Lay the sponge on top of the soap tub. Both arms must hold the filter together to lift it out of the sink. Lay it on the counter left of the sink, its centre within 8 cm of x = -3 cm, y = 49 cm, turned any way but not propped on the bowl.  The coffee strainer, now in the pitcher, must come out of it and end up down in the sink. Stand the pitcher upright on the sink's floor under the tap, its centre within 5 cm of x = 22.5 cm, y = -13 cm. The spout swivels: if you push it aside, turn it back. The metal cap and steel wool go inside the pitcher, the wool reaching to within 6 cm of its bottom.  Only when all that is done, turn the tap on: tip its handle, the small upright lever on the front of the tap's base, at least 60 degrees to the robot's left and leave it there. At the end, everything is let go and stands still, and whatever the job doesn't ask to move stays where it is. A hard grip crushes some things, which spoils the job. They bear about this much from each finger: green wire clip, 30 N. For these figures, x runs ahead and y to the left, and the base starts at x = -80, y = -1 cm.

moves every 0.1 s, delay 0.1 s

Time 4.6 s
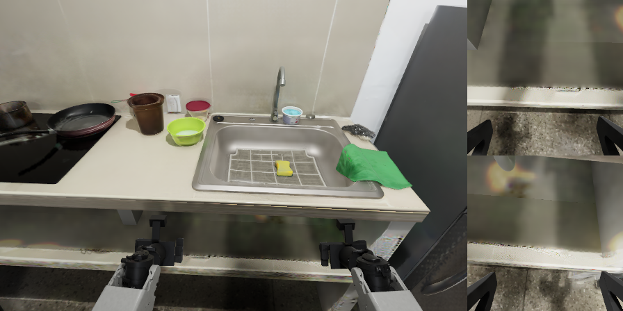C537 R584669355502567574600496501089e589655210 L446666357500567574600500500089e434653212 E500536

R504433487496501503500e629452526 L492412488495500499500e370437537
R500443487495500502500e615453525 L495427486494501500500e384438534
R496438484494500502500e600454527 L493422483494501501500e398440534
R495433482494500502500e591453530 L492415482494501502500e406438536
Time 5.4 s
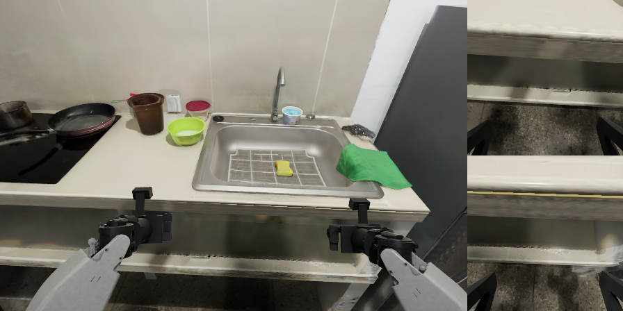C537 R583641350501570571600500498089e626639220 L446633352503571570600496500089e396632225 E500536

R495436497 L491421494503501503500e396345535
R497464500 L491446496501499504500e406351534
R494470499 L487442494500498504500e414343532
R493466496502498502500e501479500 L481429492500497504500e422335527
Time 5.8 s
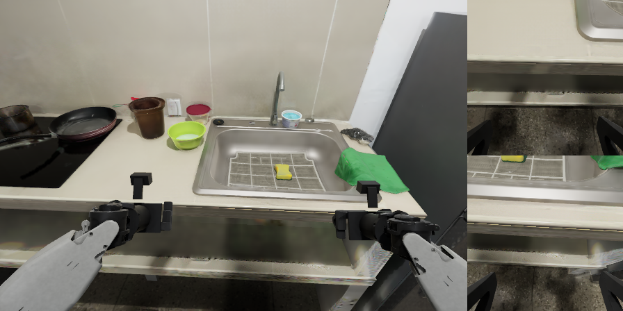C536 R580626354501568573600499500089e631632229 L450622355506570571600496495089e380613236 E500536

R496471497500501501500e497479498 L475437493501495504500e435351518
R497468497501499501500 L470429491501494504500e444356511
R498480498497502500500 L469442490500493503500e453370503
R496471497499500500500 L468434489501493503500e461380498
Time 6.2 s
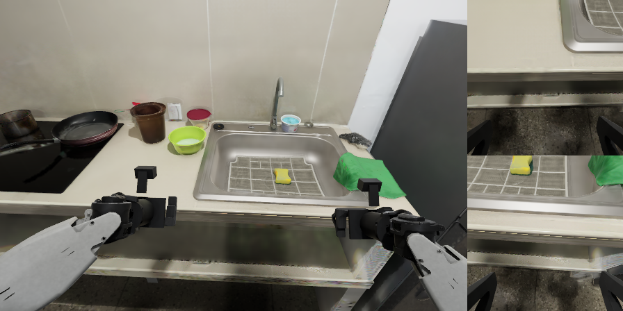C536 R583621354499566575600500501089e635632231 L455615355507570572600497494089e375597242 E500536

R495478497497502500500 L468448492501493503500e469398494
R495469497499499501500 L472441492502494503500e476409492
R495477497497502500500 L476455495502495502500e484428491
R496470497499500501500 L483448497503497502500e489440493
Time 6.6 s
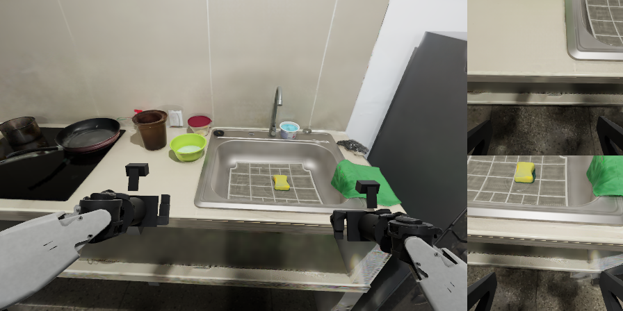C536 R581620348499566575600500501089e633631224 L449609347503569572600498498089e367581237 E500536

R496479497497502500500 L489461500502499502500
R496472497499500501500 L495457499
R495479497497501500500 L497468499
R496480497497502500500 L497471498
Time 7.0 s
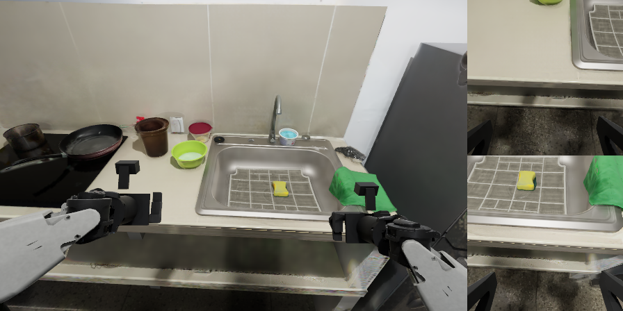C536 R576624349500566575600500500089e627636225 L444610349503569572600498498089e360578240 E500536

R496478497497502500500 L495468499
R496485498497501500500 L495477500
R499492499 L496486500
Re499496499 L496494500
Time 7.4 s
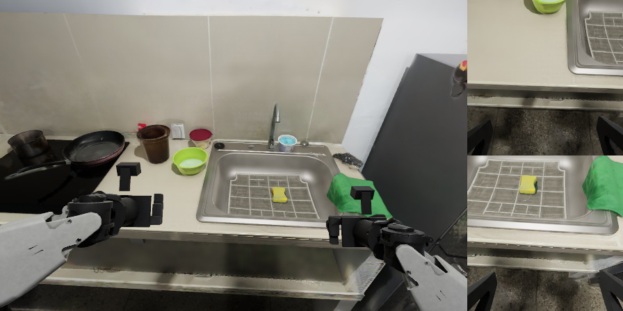C536 R576627347501566575600499499089e626638222 L445612347503569573600498498089e361579237 E500536

Re499503499 L495496501
R499503499e500505500 L495497501e498499500
R499503500e501507501 L494496501e498501500
R500502500e502507501 L496497501e498502500
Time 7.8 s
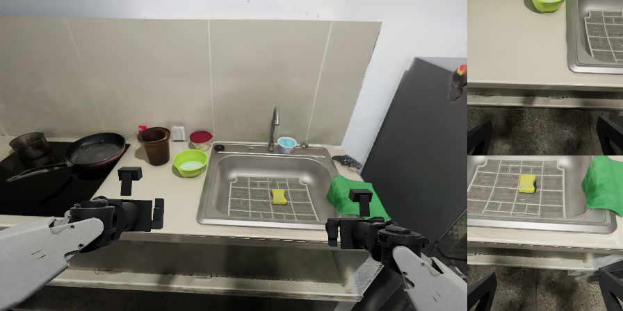C536 R576630349501567574600499500089e627638225 L445614348502569572600499499089e363579237 E500536

Re503507501 L497499501e499503501
Re503506502 L498498501e499504501
Re503506502 L499498501e499504501
Re503506502 Le499504501
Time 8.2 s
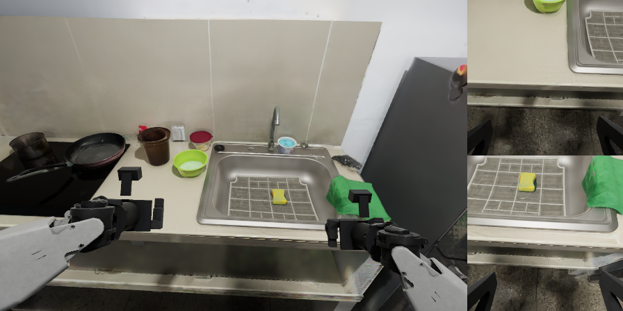C536 R576630349500568574600499500089e626638225 L445614348501569573600499499089e362579238 E500536

Re503506502 Le499504502
Re503506502 Le499504501
Re503506502 Le499504501
Re503506502 Le499504501
Re503506502 Le499504501
B505501499
B510502499
B514504499
B517505499
B519505498
B519506498
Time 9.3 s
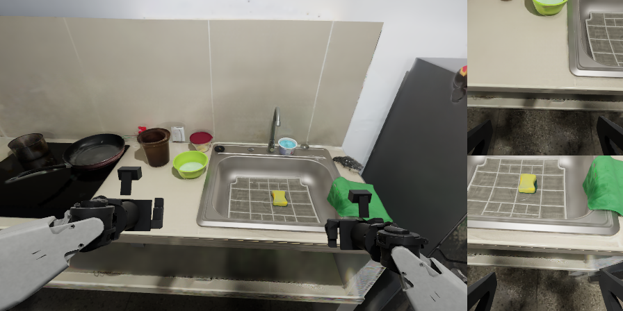C536 R577632350500568574600499501089e628640226 L446616349501569573600499500089e364581238 E500536

B519505499
B519506499
B519506499
B519506498
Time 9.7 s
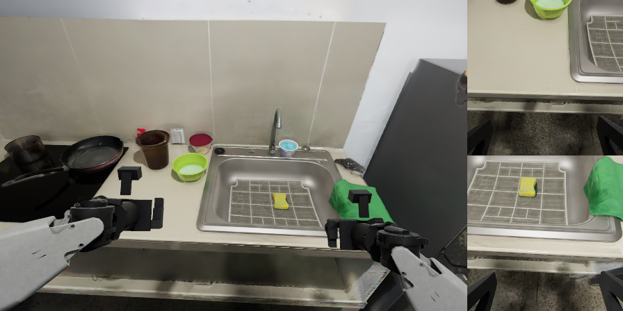C536 R576629350501568574600499500089e626637225 L445613350502569573600499499089e362578239 E500536

B519506498
B519505499
B519505499
B519505499
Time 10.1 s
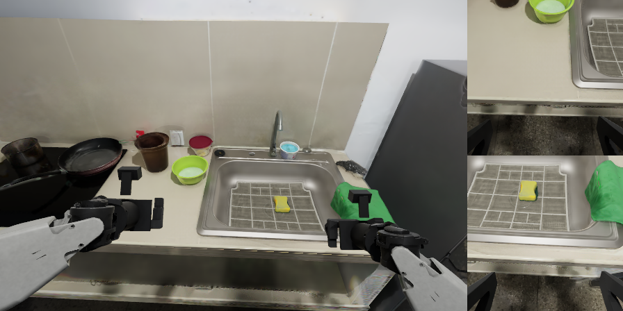C537 R576635348501568574600499500089e626642223 L445618348502569573600499499089e362584238 E500536

B519505499
B519506498
B519506498
B519506498
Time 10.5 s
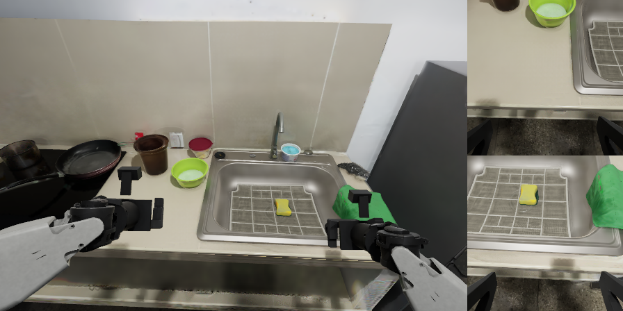C536 R577630350500568574600499500089e627638225 L446614349501569573600499499089e363579238 E500536

B519506499
B519505499
B519505499
B519505499
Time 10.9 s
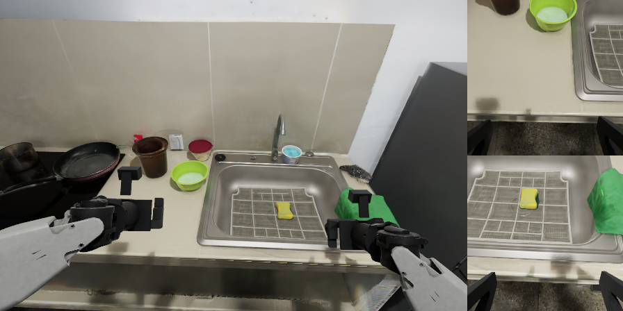C536 R575633350500568574600499500089e626640226 L444616349501569573600499499089e362582238 E500536

B519506499
B519506499
B519506498
B519506498
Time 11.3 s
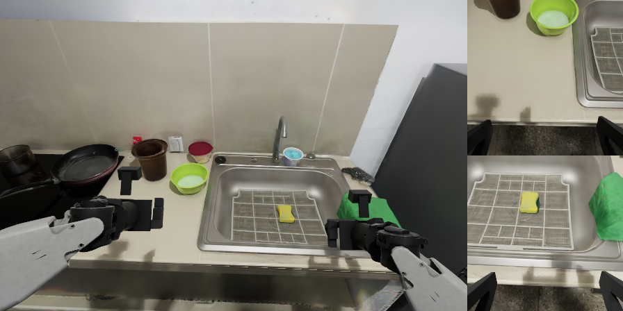C536 R575631350501568574600499500089e625638226 L444614350502569573600499499089e361580240 E500536

B519506499
B519505499
B519505499
B519505498
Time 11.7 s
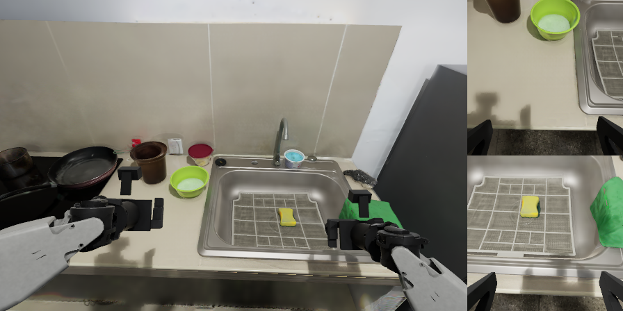C536 R576632350501568574600499499089e625640225 L445616351502569573600499498089e361581241 E500536

B519506498
B520506499
B520506499
B519506499
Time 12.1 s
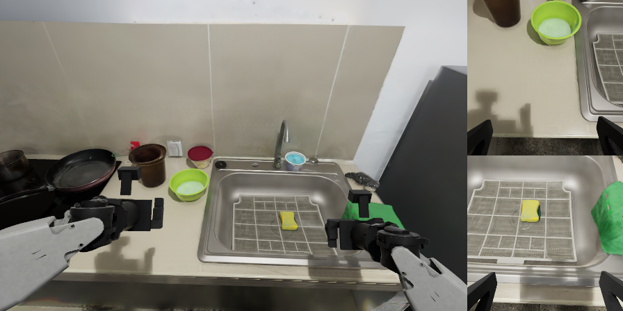C536 R573630354501568574600499500089e623638229 L442614354502569573600499499089e359579243 E500536

B519505499
B519505498
B519505498
B519506499
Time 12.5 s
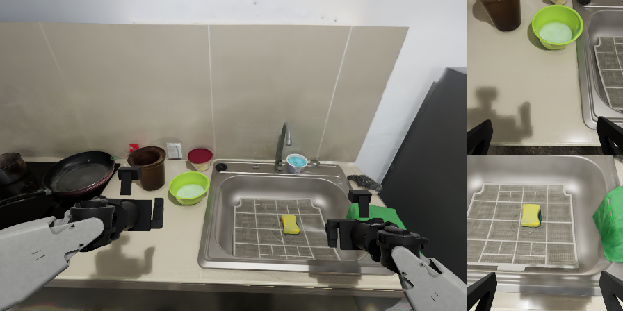C536 R577632351500568574600499500089e628639227 L446615350501569573600499499089e364581239 E500536

B519506499
B519506499
B519506498
B519505498
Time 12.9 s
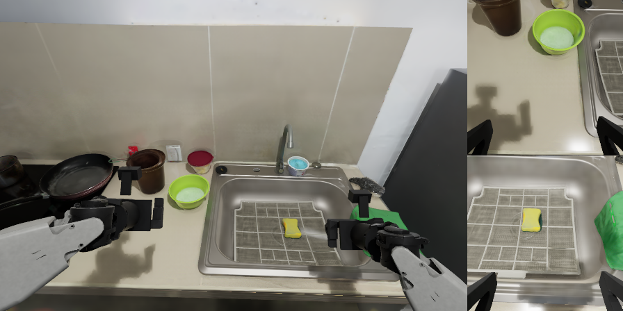C536 R577636352501568574600499500089e627644227 L446620351502569573600499498089e363585241 E500536

B519505499
B519505499
B519506499
B519506499
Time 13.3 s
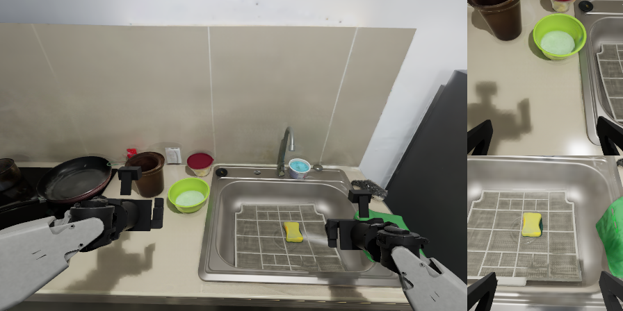C536 R575632350500568574600499500089e626640225 L444616349501569573600499499089e362581237 E500536

B519506498
B519506498
B519506499
B519505499
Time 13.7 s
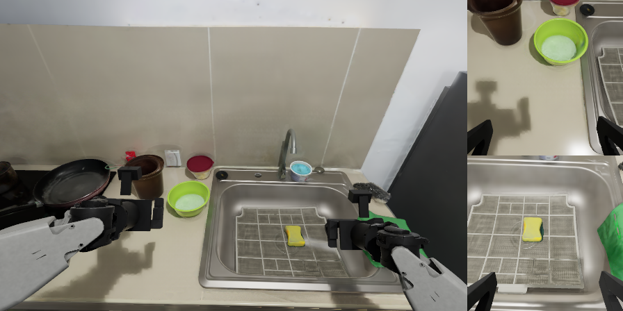C536 R576632348500568574600499500089e626640224 L444616348501569573600499499089e362581237 E500536

B519505499
B519505499
B519506498
B519506498
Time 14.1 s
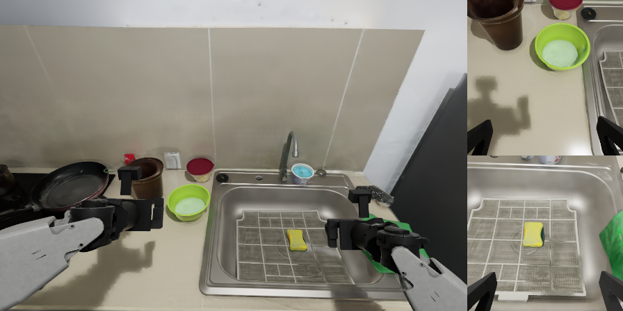C536 R573633350501568574600499499089e622641225 L442617351502569573600499498089e358582241 E500536

B519506499
B519506499
B519505499
B519505499
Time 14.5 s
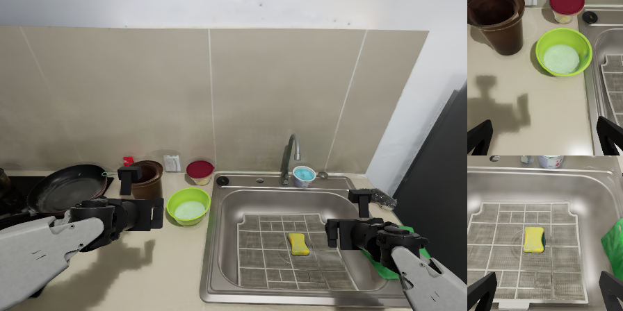C537 R578635349501568574600499500089e627643224 L446619349502569573600499499089e364584239 E500536

B519505498
B519506498
B519506498
B519506499
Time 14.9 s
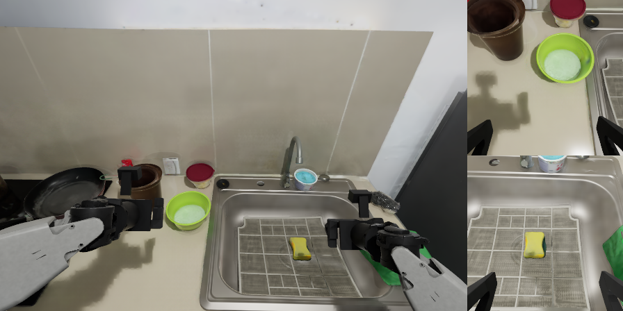C536 R577632350501568574600499499089e627639225 L446615351502569573600499498089e363581241 E500536

B519506499
B519506499
B519506499
B519505499
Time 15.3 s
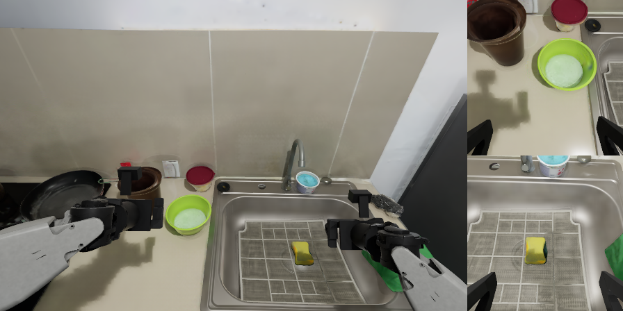C536 R575633350501568574600499500089e625640225 L443616349501569573600499499089e361582238 E500536

B519505498
B520505498
B520506498
B519506499
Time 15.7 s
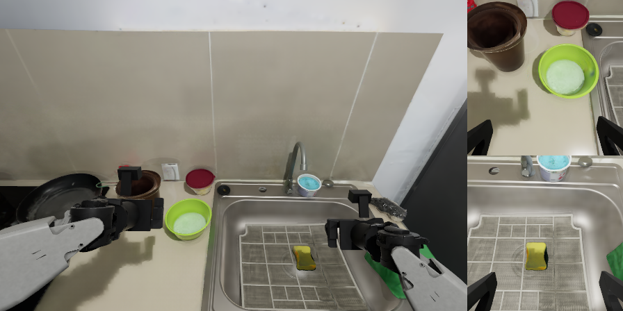C536 R577633350501568574600499500089e627641225 L446617349502569573600499499089e363582238 E500536

B519506499
B519506499
B519505499
B519505498
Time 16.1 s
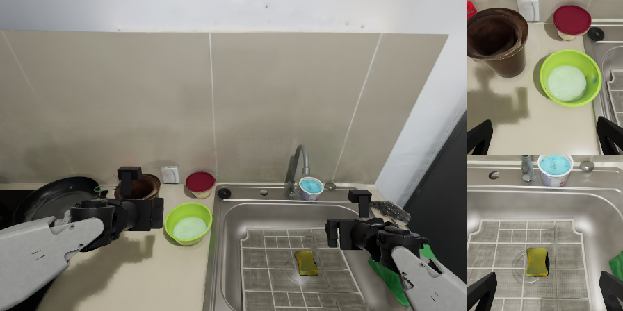C536 R577632351500568574600499500089e627640226 L446616350501569573600499499089e363581239 E500536

B519505498
B514505499
B510504499
B505502500
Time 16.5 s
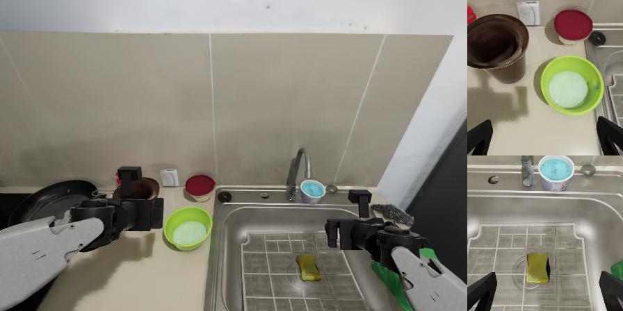C536 R573631350501568574600499500089e623638225 L442614350502569573600499499089e359579239 E500536

hold
hold
hold
E500594
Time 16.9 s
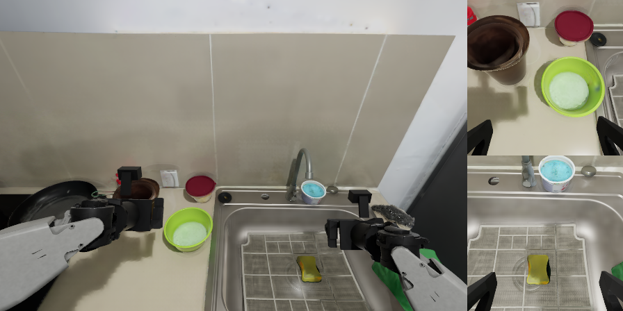C536 R574631349501568574600499500089e623638224 L442614349502569573600499499089e360579239 E500540

E500594
E500548
E500507
hold
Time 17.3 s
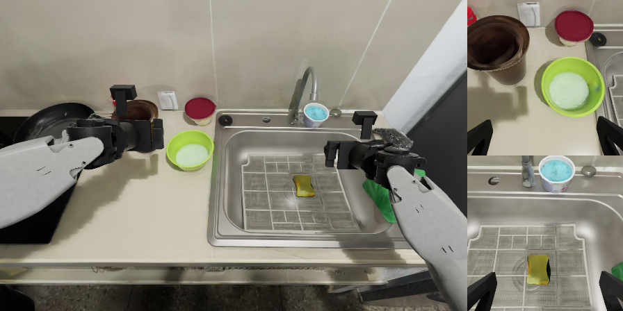C555 R573627348501568574600499499089e623635223 L442611348502569573600499498089e359576238 E500554

hold
R498508498499500500500
R497516497498500500500
R496529494496500500500e519486497
R495536492495500500500e525482497
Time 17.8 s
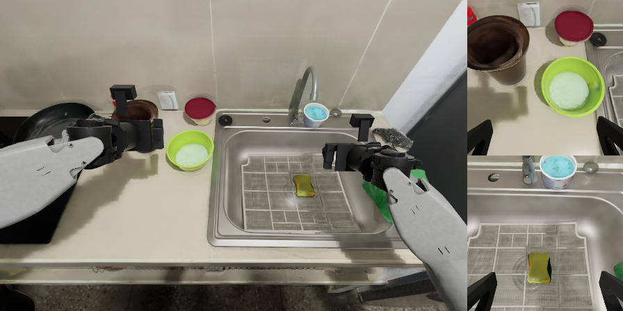C555 R571633347500569572600501499089e624634222 L442611348502569573600499498089e359576238 E500554

R501530494495499499500
R504526497496501499500
R498530495496501500500e510491500
R492533492496499500500e512489501
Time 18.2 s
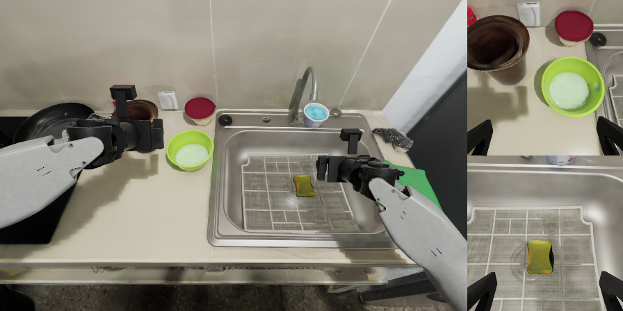C555 R570646345500573568600500499089e630630221 L442611348502569573600499498089e359576238 E500554

R497534493495499499500
R503529498496501499500
R498530496496500500500
R493533496496500501500e501497503
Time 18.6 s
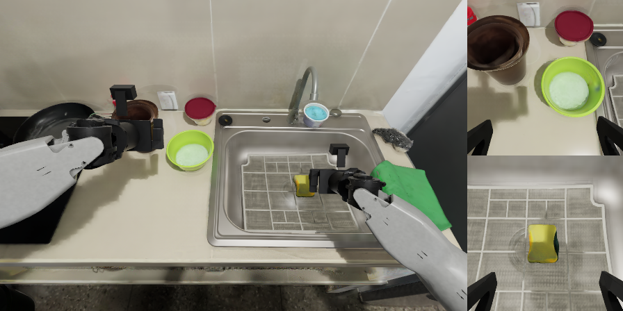C555 R569660342500578562600500501089e631629221 L442611348502569573600499498089e359576238 E500554

R495535499496500500500e500498506
R498531503497500499500
R503523510
R500519512500500500500
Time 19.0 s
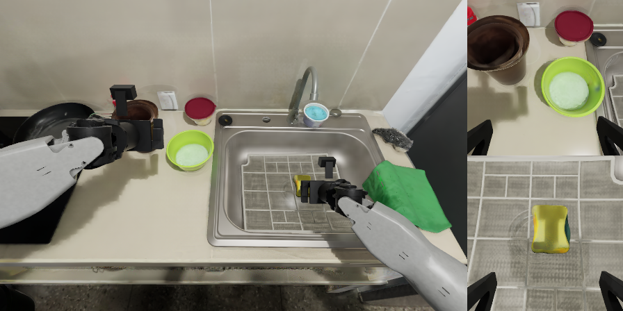C555 R568673342501581559600499500089e630630222 L442611348502569573600499498089e359576238 E500554

R496517509
R498513508
R499510508500501500500
R499505505e501497508
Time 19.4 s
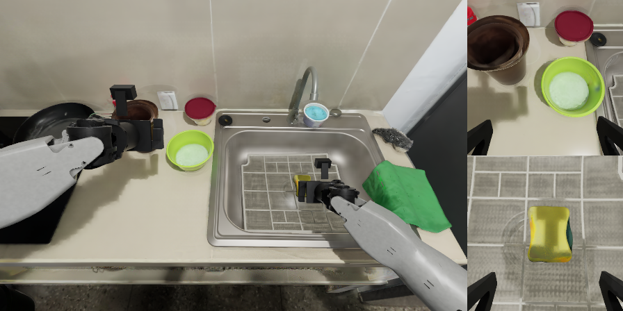C555 R567680345500581558600500501089e628631224 L442611348502569573600499498089e359576238 E500554

R499503505e503495508
R500502506
R503502507
R501503506
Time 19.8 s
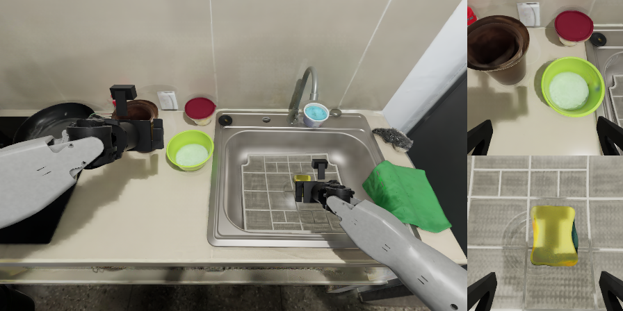C555 R567683347499581558600500501089e628631226 L442611348502569573600499498089e359576238 E500554

R500504506
R499504505
R499501503
R499498502
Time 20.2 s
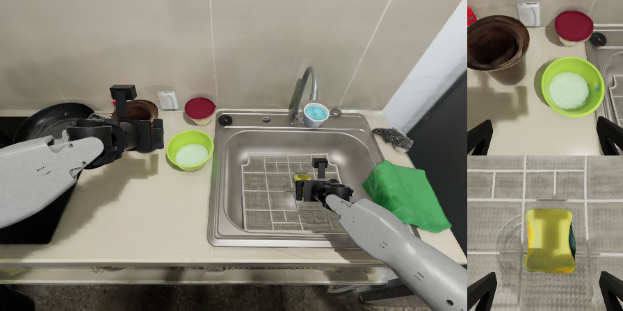C555 R567685348500582558600500501089e627631227 L442611348502569573600499498089e359576238 E500554

R499498501
R499498501
R499498501
R499498501
R499498501
R499498501
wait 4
R501506504
R502513509
R503521513499499500500
R502521515
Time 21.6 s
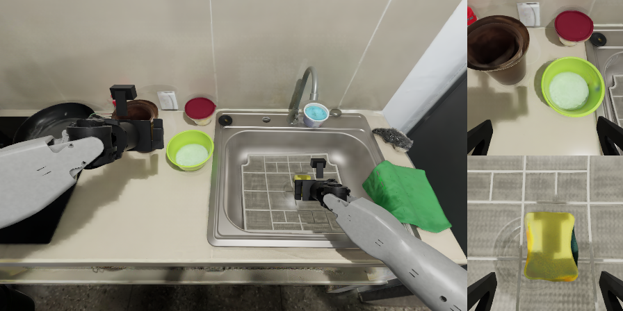C555 R567690351499582558600500502089e626632229 L442611348502569573600499498089e359576238 E500554

R502513512
R501509511
R499510509
R499510508
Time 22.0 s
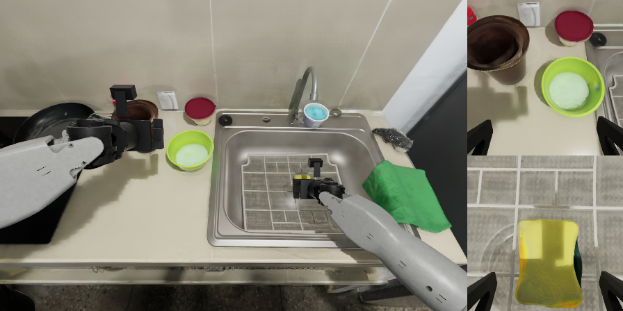C555 R568695356499582558600500502089e624632232 L442611348502569573600499498089e359576238 E500554

R500507505
R500505505
R500504505
R500505505
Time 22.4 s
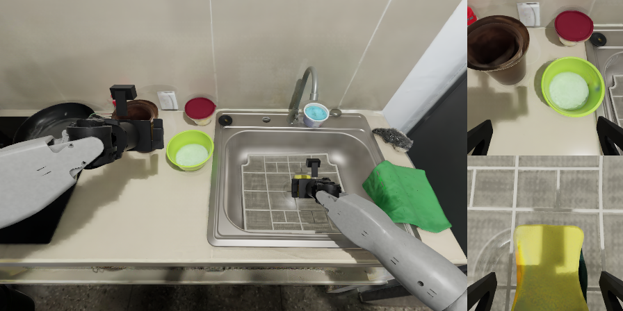C555 R568698358499582558600500502089e622633234 L442611348502569573600499498089e359576238 E500554

R499505504
R500505504
R500503503
R500500502500500500460
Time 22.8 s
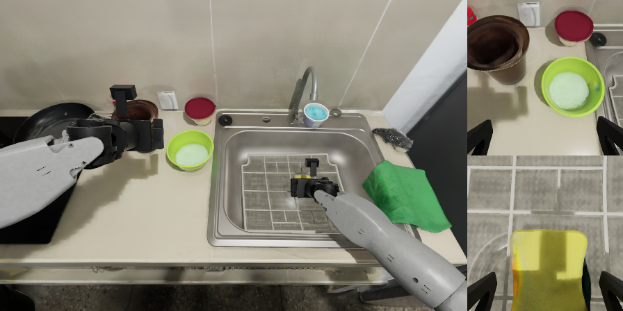C555 R568701359499582558600500502089e621633235 L442611348502569573600499498089e359576238 E500554

R500498501500500500460
R500498500500500500460
R499499499500500500460
R500499499500500500460
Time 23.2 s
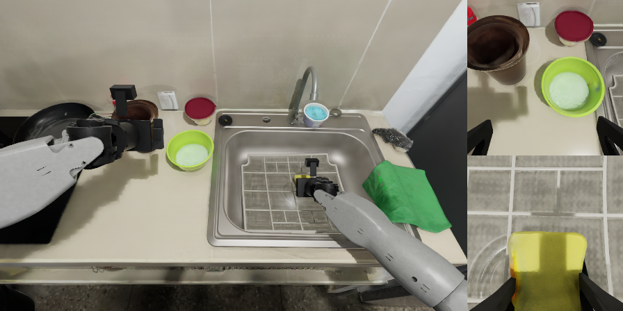C555 R568701359499582558600500502048e621633236 L442611348502569573600499498089e359576238 E500554

R500499500500500500460
R500500500500500500460
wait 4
R500488500
R500477500
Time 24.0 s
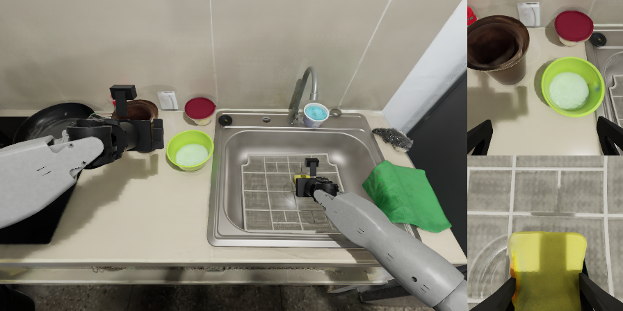C555 R567700359499582558600500502048e621633236 L442611348502569573600499498089e359576238 E500554

R501459501
R505447503
R511442510501498500490
R513443514502496500490
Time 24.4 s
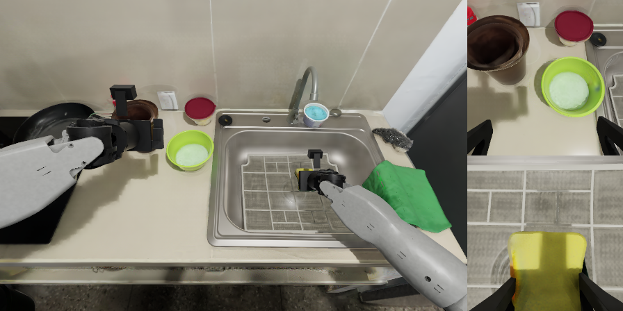C555 R567682360498582558600501503048e625630237 L442611348502569573600499498089e359576238 E500554

R520446521502495499490
R526448527502495499490
R530451533503494500490e534458527
R534455536504493500490e537452529
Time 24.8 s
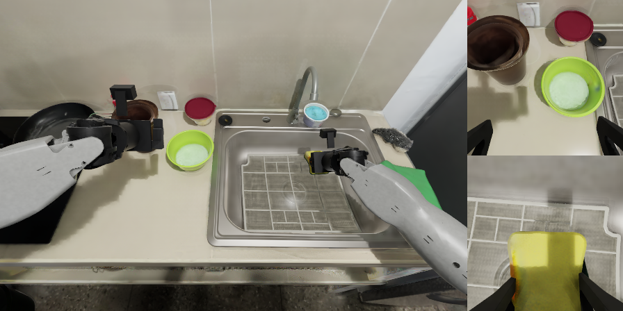C555 R574664368493580559599501511048e632622243 L442611348502569573600499498089e359576238 E500554

R537457543503492499490e531451532
R541455551503494498490e522456534
R528460554503496499490e508466537
R514468552503497499490e497474539
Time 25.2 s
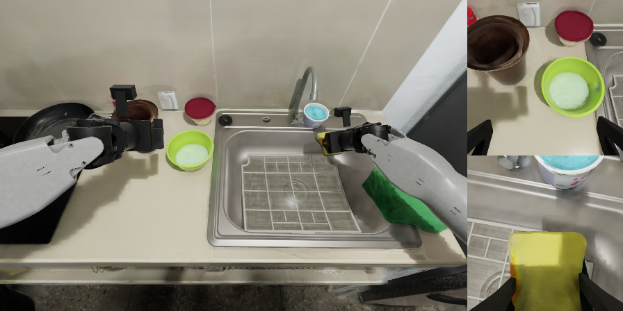C555 R585653382488579560598500519048e640609253 L442611348502569573600499498089e359576238 E500554

R504477548e490480539
R501483534e493483529
R496486533e489486528
R493489536
